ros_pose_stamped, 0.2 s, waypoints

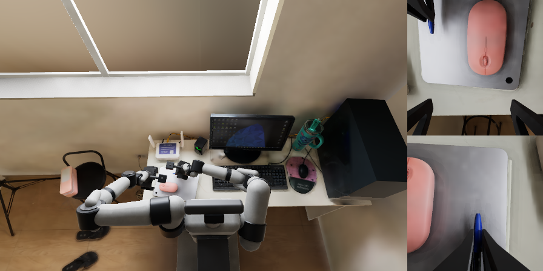R 320 188 59, 10 53 -84, 99 -13 4, 9. L 258 303 122, 14 -24 -96, -97 15 -18, 79. Camera -145 36 1300, 51 -1 -86, -1 -100 0
right_pose: {position: {x: 0.3198, y: 0.1881, z: 0.0590}, orientation: {x: -0.718, y: -0.636, z: -0.223, w: 0.173}}
right_gripper: {position: 0.0086}
left_pose: {position: {x: 0.2580, y: 0.3028, z: 0.1219}, orientation: {x: 0.635, y: -0.759, z: 0.139, w: 0.023}}
left_gripper: {position: 0.0794}

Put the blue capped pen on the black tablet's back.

right_pose: {position: {x: 0.3189, y: 0.1898, z: 0.0483}, orientation: {x: -0.716, y: -0.637, z: -0.226, w: 0.177}}
right_gripper: {position: 0.0000}
left_pose: {position: {x: 0.2579, y: 0.3027, z: 0.1218}, orientation: {x: 0.635, y: -0.760, z: 0.139, w: 0.023}}
left_gripper: {position: 0.0804}
